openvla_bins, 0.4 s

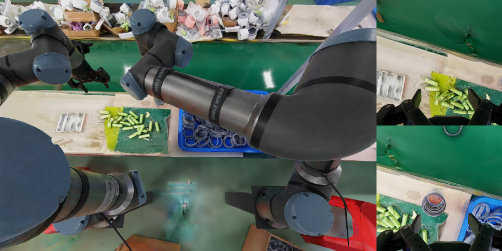R -127 -179 737, 0 37 93, 97 -23 9, 87. L -399 -160 709, 0 36 93, 97 -23 10, 87. Camera 756, 0 -37 -93

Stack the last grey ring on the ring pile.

128 128 129 128 128 128 254 128 128 128 128 128 128 254
